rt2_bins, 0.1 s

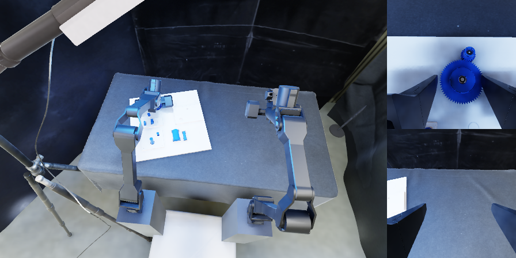R 357 -246 285, 77 2 -64, 1 -100 -2, 86. L 518 258 32, 56 17 -81, 28 -96 -1, 57. Camera -168 7 952, 51 3 -86, 8 -100 2

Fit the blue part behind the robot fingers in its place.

0 128 128 128 128 128 128 0 126 128 135 128 129 128 93
